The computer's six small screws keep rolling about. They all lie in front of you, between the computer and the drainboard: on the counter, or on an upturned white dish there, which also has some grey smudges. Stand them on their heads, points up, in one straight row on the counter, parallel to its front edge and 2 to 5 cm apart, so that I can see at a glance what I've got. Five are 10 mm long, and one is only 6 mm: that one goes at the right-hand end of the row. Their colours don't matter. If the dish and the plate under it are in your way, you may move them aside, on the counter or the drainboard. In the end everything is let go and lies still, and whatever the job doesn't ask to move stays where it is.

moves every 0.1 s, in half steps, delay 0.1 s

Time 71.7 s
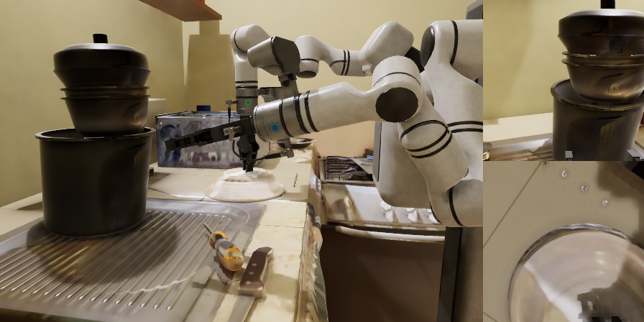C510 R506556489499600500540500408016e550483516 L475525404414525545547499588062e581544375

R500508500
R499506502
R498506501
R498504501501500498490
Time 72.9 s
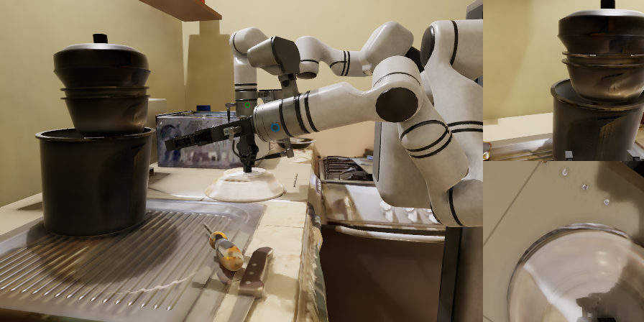C510 R506557490500600501540500408005e550483515 L475525404414525545547499588062e581544375

R462454481498500508500
R472468482498500508500
R492488492
hold
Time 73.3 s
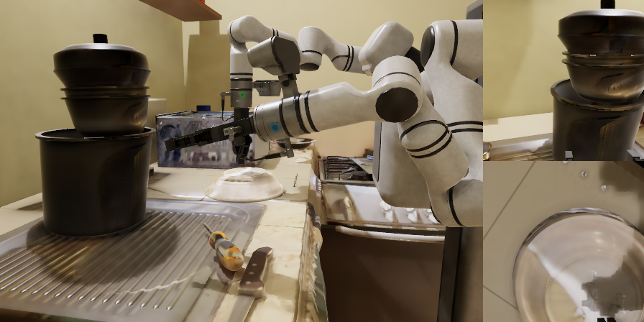C510 R501551487496600500540501408005e550478509 L475525404414525545547499588062e581544375

hold
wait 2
R501500498498548499500
R501500498496594499500
R500500500496604499500
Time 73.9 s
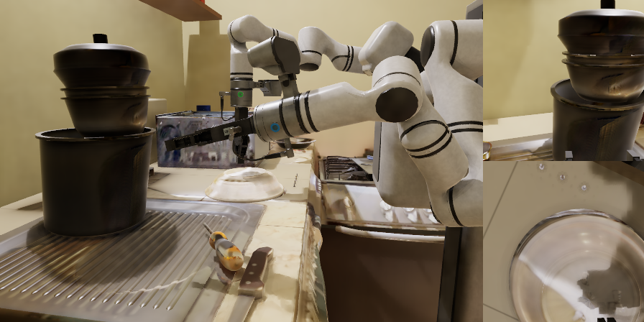C510 R501551487496600499515500401005e550479510 L475525404414525545547499588062e581544375

R499500502496604499500
R499500502496604499500
R499500502496604499500
R499500502498604499500
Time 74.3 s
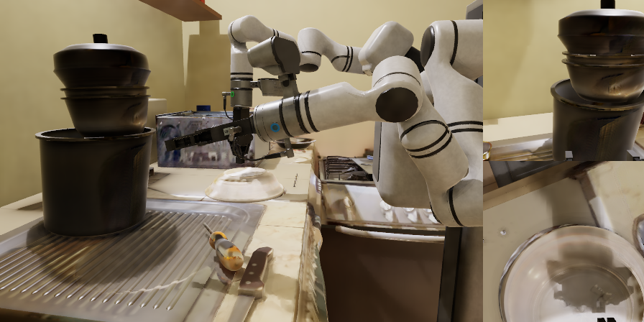C510 R501551487497600499438497422005e550479511 L475525404414525545547499588062e581544375

R499500502498604499500
R516498517487566503500
R519498522488520505500
R529500547485512508500
